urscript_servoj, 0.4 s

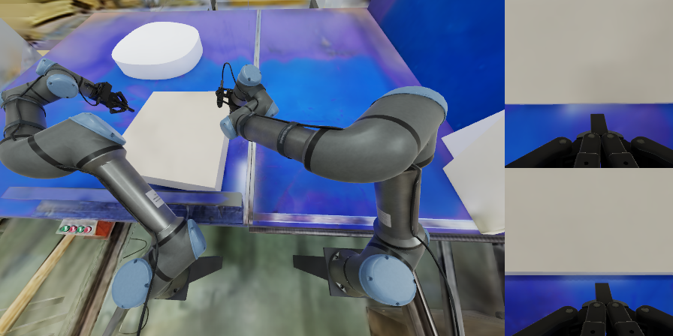R joints -45 -129 -77 -38 96 -46, 687 123 143, 26 38 -89, 96 -7 25, 0. L joints -47 -146 -37 -93 63 146, 784 686 132, 21 -41 -89, -93 18 -31, 0. Camera 70 1 749, 47 2 -88, -1 -100 -3
servoj([-0.7838, -2.2432, -1.3367, -0.6693, 1.6787, -0.8089]) # right
rq_move(255) # right
servoj([-0.8133, -2.5507, -0.6520, -1.6293, 1.1036, 2.5397]) # left
rq_move(255) # left

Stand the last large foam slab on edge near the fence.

servoj([-0.7887, -2.2762, -1.3101, -0.6608, 1.6805, -0.8134]) # right
servoj([-0.8128, -2.5508, -0.6520, -1.6291, 1.1036, 2.5407]) # left
